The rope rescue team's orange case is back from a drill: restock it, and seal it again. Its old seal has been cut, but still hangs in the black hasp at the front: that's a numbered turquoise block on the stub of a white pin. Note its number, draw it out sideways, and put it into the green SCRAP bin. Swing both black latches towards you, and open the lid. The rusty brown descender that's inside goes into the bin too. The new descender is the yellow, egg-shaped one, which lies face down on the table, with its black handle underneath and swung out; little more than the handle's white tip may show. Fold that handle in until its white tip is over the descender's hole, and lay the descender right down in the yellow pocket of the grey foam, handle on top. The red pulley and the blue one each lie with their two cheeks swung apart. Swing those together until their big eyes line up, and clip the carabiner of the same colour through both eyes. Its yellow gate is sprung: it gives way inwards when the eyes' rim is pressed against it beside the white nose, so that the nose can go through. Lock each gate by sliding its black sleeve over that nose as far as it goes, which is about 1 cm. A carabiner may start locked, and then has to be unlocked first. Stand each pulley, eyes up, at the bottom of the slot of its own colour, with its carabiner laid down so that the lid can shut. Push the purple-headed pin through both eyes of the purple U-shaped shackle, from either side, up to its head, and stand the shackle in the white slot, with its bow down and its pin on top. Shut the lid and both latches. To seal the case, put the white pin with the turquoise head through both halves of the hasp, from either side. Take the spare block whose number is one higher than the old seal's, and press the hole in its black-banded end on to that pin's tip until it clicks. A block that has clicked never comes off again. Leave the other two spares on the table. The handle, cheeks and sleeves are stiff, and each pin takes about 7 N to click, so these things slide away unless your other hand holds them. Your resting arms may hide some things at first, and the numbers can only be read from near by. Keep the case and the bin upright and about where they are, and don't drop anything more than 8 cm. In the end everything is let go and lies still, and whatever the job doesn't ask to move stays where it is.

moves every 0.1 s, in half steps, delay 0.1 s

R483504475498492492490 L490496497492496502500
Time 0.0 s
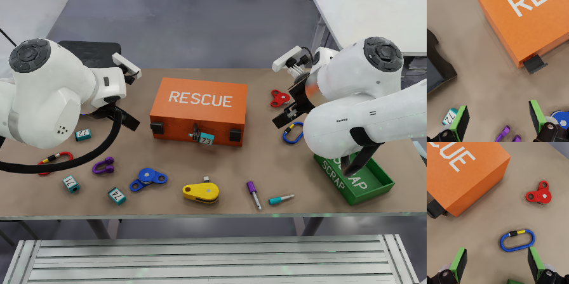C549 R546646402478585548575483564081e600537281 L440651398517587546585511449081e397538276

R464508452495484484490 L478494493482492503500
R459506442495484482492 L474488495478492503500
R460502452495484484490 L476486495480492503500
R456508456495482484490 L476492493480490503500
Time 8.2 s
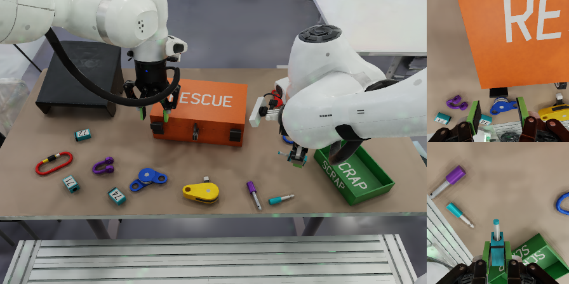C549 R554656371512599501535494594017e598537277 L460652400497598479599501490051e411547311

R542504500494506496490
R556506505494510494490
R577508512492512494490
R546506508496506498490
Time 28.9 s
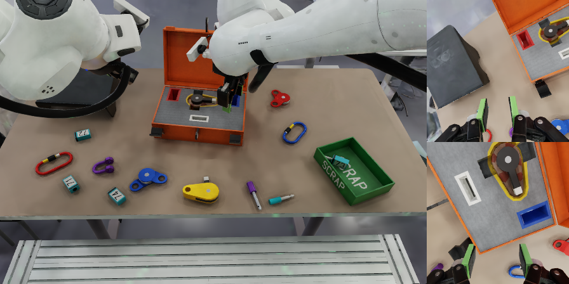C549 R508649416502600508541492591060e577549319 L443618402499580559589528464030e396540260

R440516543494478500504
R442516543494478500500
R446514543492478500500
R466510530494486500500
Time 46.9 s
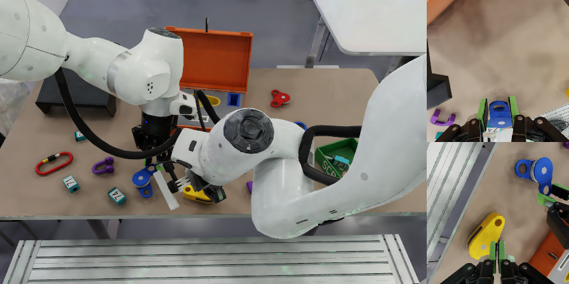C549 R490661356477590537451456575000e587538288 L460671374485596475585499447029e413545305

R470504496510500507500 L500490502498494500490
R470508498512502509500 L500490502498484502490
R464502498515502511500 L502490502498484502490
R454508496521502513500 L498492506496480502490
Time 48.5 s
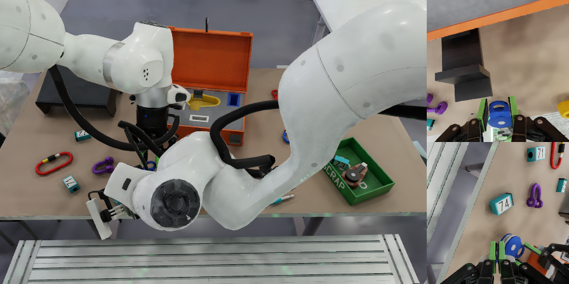C549 R456666353466577555459436565000e571550316 L458670376491594467597501476029e412546308

R489520513
R489514509
R492510508
R491510510
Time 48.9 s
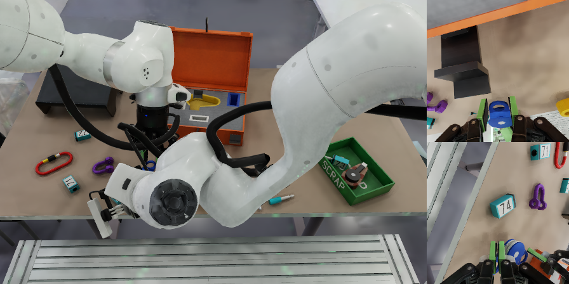C549 R455670355466577554459436565000e570552319 L458669376491594467597501476029e412546308

R491512510
R489512509
R494506506
R496504502
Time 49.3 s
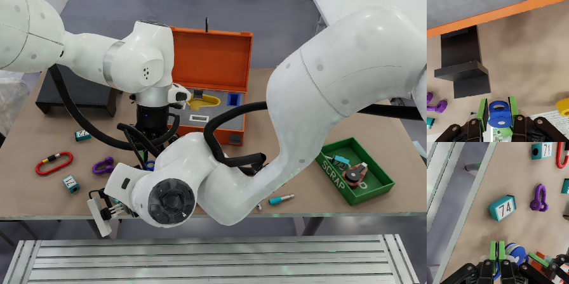C549 R453672357466577554459436565000e568554321 L459669376491594467597501476029e412546308

hold
hold
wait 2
R512500503
R526500501502500502500
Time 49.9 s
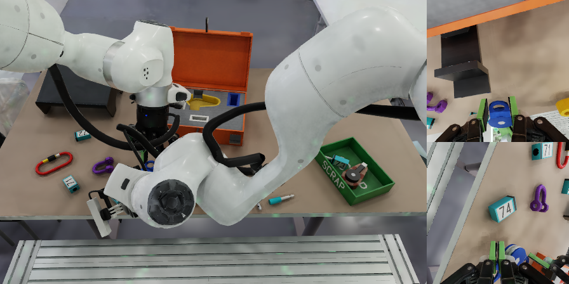C549 R453672357466577555459436565000e568554321 L459669376491594467597501476029e412546308

R538498506
R539498512
R535500520
R529500522
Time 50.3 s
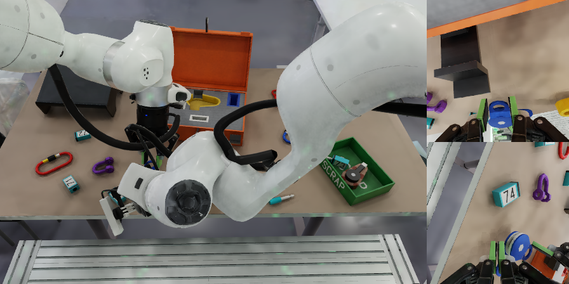C549 R460672358466576555460435565000e571551319 L459669376491594467597500476029e412546308

R525498525
R521496529
R511498519
R504500506
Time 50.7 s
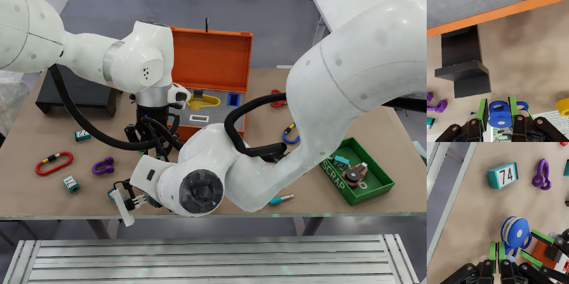C549 R464672363466576555460435565000e573550318 L458669376491594467597501476029e412546308

R509490478
R520480461
R528462453 L500522502
R526456461 L500540502
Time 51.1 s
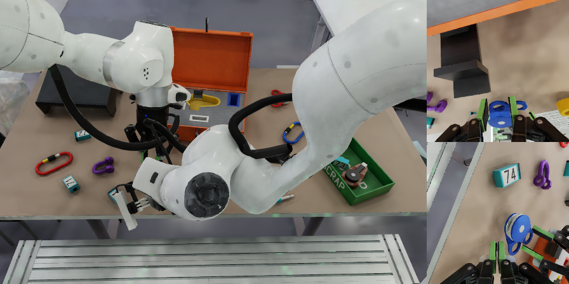C549 R467668357465576555460435564000e575547313 L458670376491594467597501476029e413546309

R519466473 L500544502
R517476481 L500522504
R513478487
R511476489
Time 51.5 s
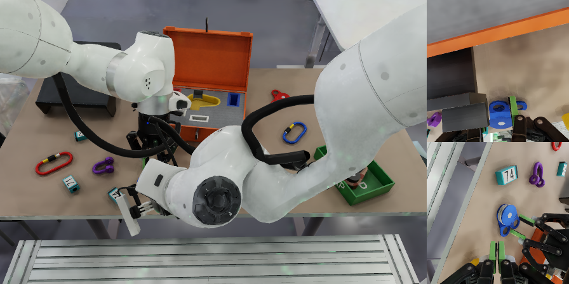C549 R470662353465576555460435564000e579543303 L459676376491594467597501476029e414547311

R509480488
R509486490
R506488492
R506488492
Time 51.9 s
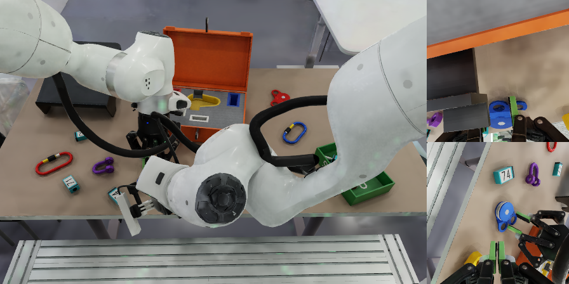C549 R471658352465576555460435564000e581541298 L458676376491594467597501476029e413547311

R506486492
R508486492
R506494494
R504500498
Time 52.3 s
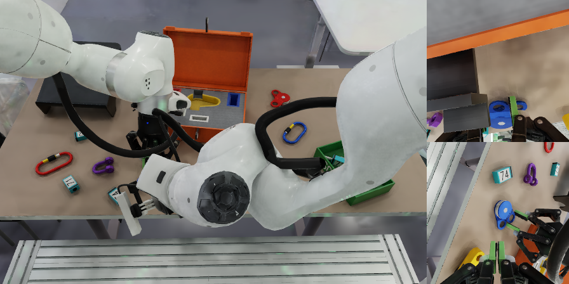C549 R472656350465576555460435564000e582540295 L458676376491594467597501476029e413547311

hold
hold
hold
hold
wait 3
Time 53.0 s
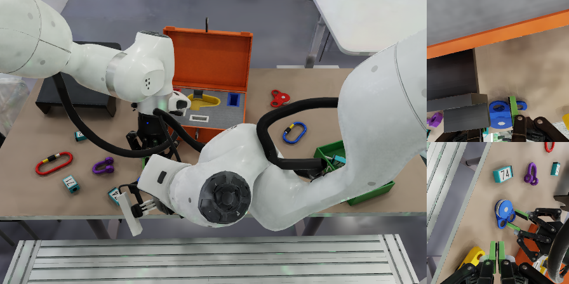C549 R472656350465576555460435564000e583540294 L458676376491594467597501476029e413547311

R523498515 L500500500500500500514
R548496533 L500500500500500500507
R568494544 L500500500500500500507
R545494526
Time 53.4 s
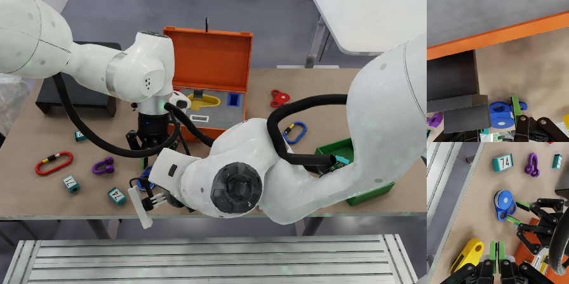C549 R478656355466576555460435565000e584539292 L458676376491594467597501476036e414547311

R541496522492498496500
R548496531485496489500
R552496535484496491500
R539496522486496491514
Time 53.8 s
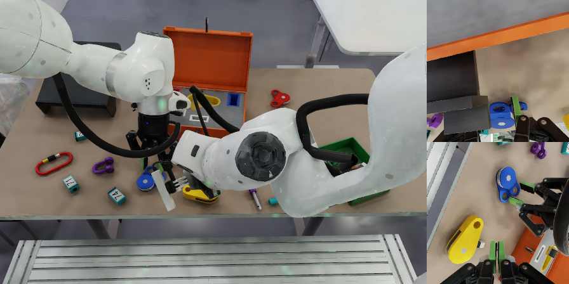C549 R488656361468581549456441568000e587538289 L458676376491594467597501476036e414547311

R529500512486494491505
R535496520483494489500
R533498516484494491495
R518498507490496493500
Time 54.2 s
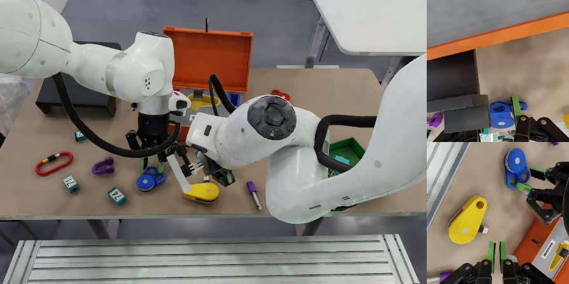C549 R495656366472588539450452572005e590538288 L458676376491594467597501476036e413547311

R529498514486496491500 L504486504500502500500
R552500531481492487500 L506472506500506500500
R556494537479490489514 L504466508500506500500
R550496531482490491508 L502482500500512500522
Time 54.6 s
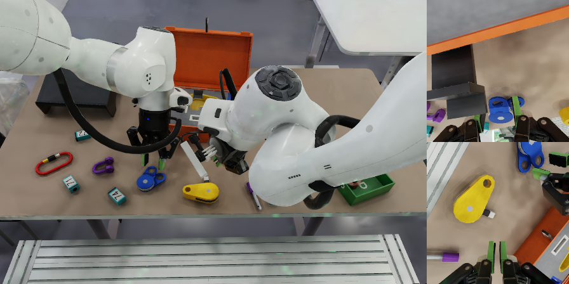C549 R505656372478594526443466575008e593538289 L459671377491594467596500473036e413547310

R553500529484490491505 L504498494500520500522
R558498537484490491500 L507502490500522502519
R537498526488494495500 L504500496500514502510
R535502524490494497504 L502498498498514502519
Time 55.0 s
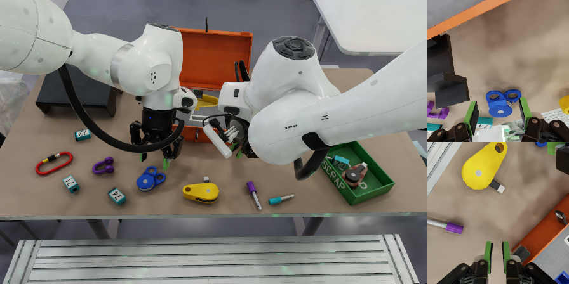C549 R516656378482597515437477574013e595537291 L460670375486594469592501460059e414547309

R546504530490492497500 L502498496498520500518
R564502541488490495500 L506498492498524502514
R538498530490492497500 L504500494500516502506
R533502524490494499500 L502500496498514502500
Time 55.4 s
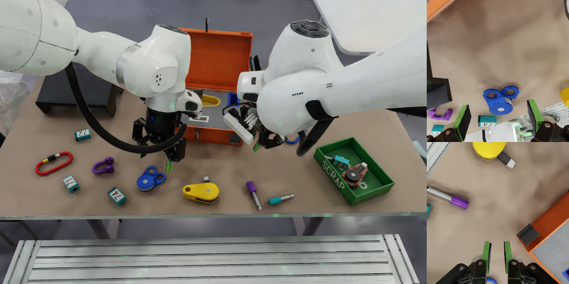C549 R525657384484598508432483571017e596538294 L461670374482594470586500449076e415547309

R544506530490492499500 L504500496498518500505
R564504543488490499500 L506498492498522502500
R539502528492492500500 L506498494500516502500
R531502524488492501505 L500500500
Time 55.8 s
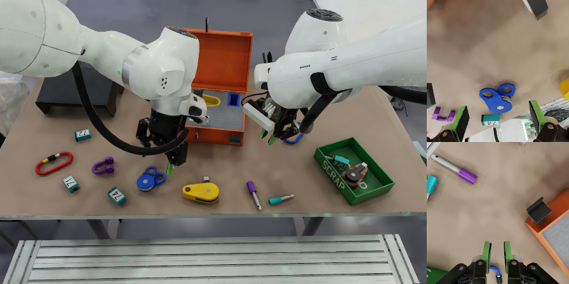C549 R536658391484599499427489568017e595539299 L462669372476593471578500437081e415547308

R545506528486492501505 L498502504
R564506545482490501500 L498502504
R540504530488492501500
R529506524488494501500
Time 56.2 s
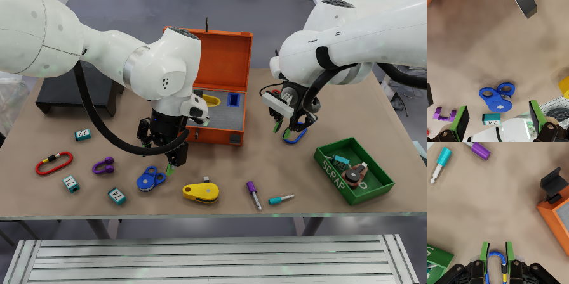C549 R545660397484598490424494565022e593540305 L462669373476593472577500437081e416547308

R543508528488494501500
R560510539486494501500
R537506528490496501500
R519506517
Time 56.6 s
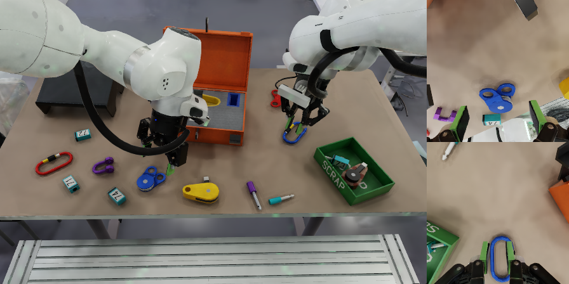C549 R555662404484597480421499561022e591543313 L462670373476593472577500437081e416547308

R519510515
R529514520
R523512517
R513506513
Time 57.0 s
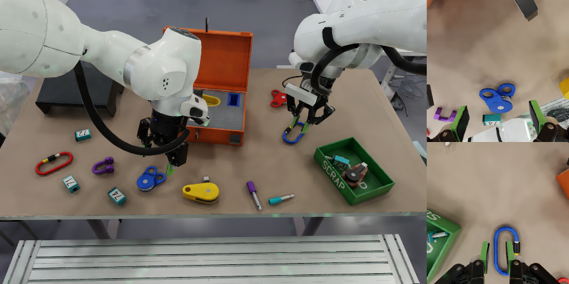C549 R559664406484596479421500561022e591544316 L462670373476593472577500437081e416547308

R511504511
R511504511
R512504509
R510504509
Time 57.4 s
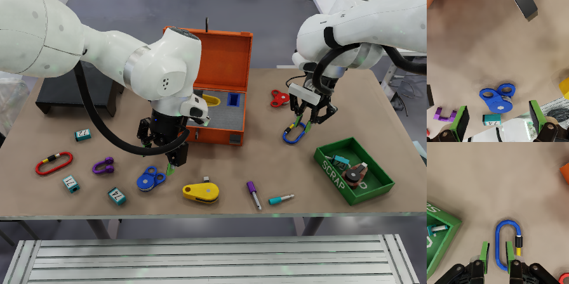C549 R562666408484597479421500561022e591545318 L462670373476593472577500437081e416547308

R510504509
R506504506
R504500504
hold
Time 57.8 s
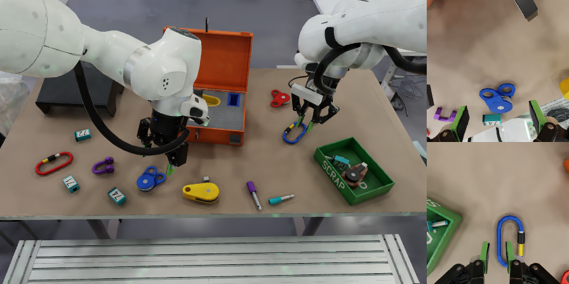C549 R564666409484596479421500561022e591545319 L462670373476593472577500437081e416547309

hold
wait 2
R494518496500502498500 L494516496498494500500
R490534493 L488530491498488500500
R492534496 L490528491498492498500
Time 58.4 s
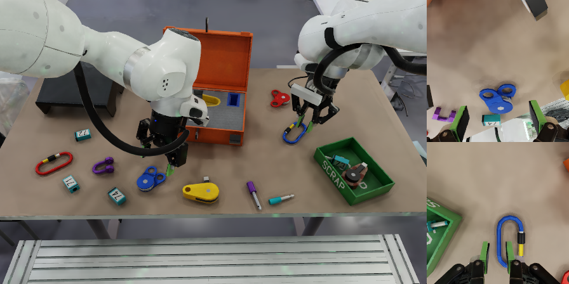C549 R563669409484597479421501562022e590546319 L461672372477593470580500440081e416547309

R496524498 L494520492
R498514498 L499516490
R496518496 L497522490
R496518498 L496520492
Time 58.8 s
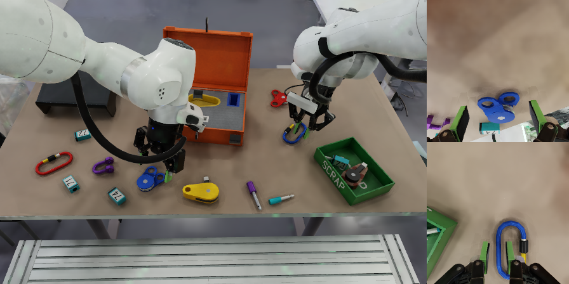C549 R562674408484597479421501562022e589547321 L460677371478593470580500440081e416548310

R496510500 L498510496
R498508500 L498500498500498500487
R496510498 L500494502500498500487
R498510500 L500490502500500500477
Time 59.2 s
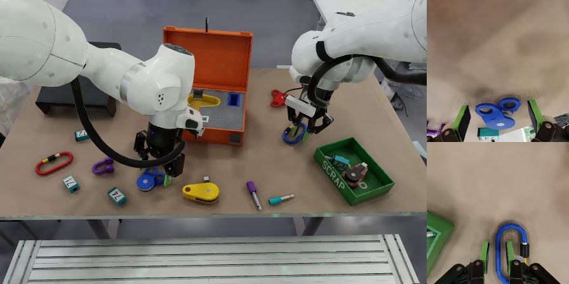C549 R562675408484597479421501562022e589547321 L460678371478593470581500441068e416548310

R498504500 L502490500500500500487
R500500502502502500478 L500492498500500500475
R500500500502502500478 L500494500500500500484
R500500500500500500481 L500494500500500500474
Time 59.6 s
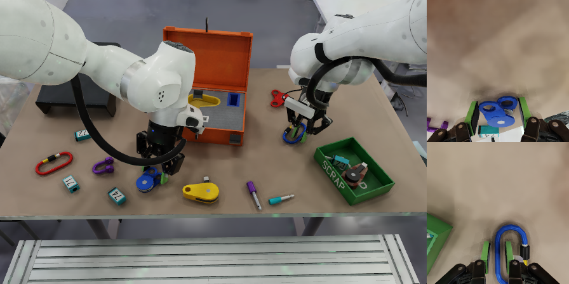C549 R562676408484597480422500562011e588547322 L460677371478593470581500441049e416548310

R500498498500500500489 L500494500500500500480
R500498500500500500493 L498496498500500500480
R500500500500500500493 L498498498500500500490
R500500500500500500493 L498500496500500500469
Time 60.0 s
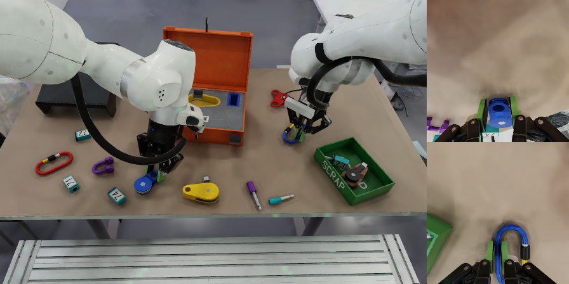C549 R562676408484597480422500562008e588547322 L460676371478593470581500441031e416548310

L498500498500500500469
L500498498500500500469
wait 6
L502470504498504492490
L506440506497506486490
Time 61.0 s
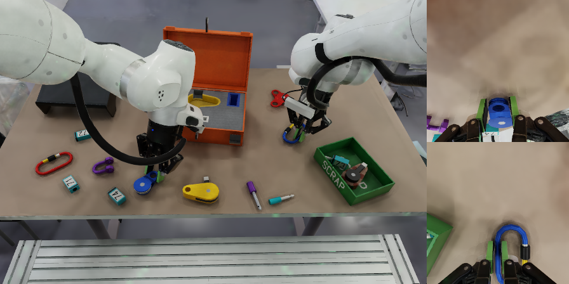C549 R562676408484597480422500562008e589547322 L460675371479593470580499440031e415546308

L511422515497510474490
L519434519498514468490
L527450525498516464490
L530452532498516464490
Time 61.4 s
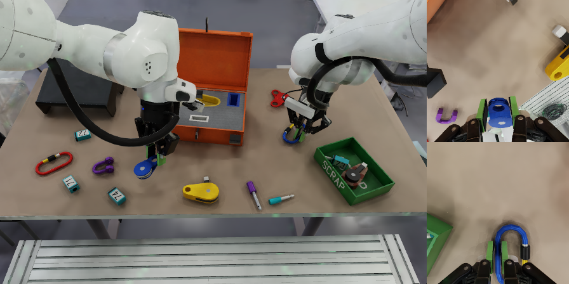C549 R562676408484597480422500562008e589547322 L464660375496595470572482433031e411544303

L536452536500516464490
L536456538502516464490
L538462542504516464490
L540466546506516464490
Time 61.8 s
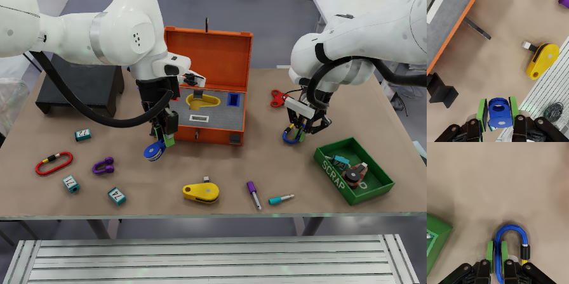C549 R562676408484597480422500562008e589547322 L470652382515594471558467425031e409543303

L542472548506516466490
L545474550506514464490
L545476552508514464490
L543480552512514465490
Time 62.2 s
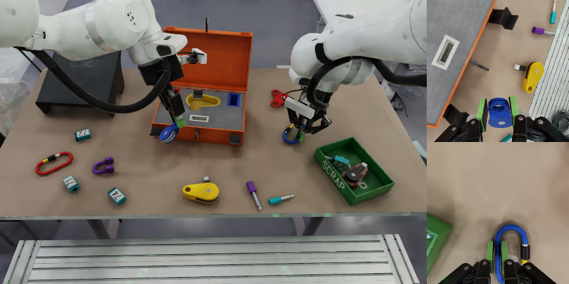C549 R562676408484597480422500562008e589547322 L480645393538588473537458417031e409545308

L545484552512514467490
L547484553512512465490
L547486557514512465490
L545488554516512465490
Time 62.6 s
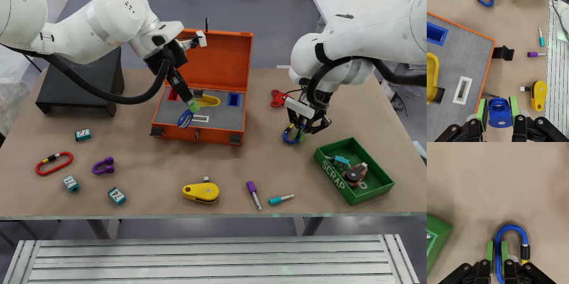C549 R562676408484597480422500562008e589547322 L489641404557579476518460410031e409549315

L549490553518510467490
L549490555518510467490
L547494557520508467490
L545496556520508467490
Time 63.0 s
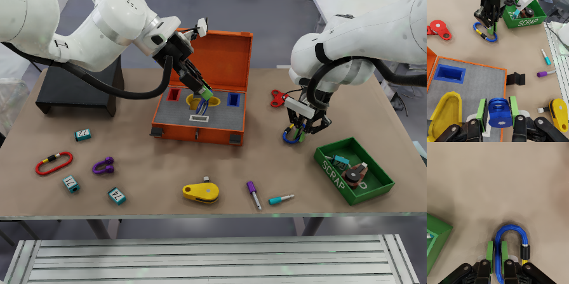C549 R562676408484597480422500562008e589547322 L499639415572566481502470405031e410554323

L545498556520506467490
L547498555520506467490
L528500536513504481490
L523504529511502485490
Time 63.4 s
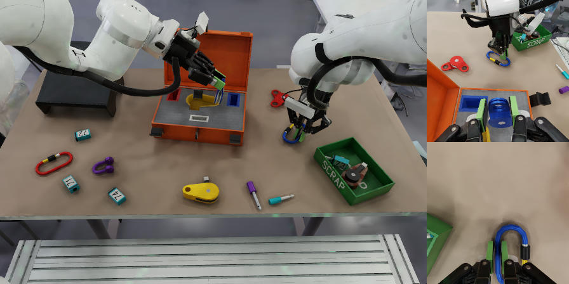C549 R562676408484597480422500562008e589547322 L507639424584552485493482402031e410560331

L524498529515502483490
L528504536513500481490
L519510525509500488490
L513506519506500492490
